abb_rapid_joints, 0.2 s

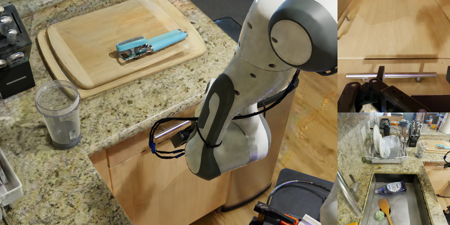R joints -31 21 9 -157 19 205 -9, 422 -237 136, 37 -27 -89, 58 81 0, 88. Camera 161 572 1190, 25 -61 -75, -93 -37 0
MoveAbsJ [-31.5,20.8,8.6,-156.8,19.4,205.1,-9.1], vmax, fine, tool0;
g_MoveTo 88.2;

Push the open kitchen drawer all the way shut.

Stop;
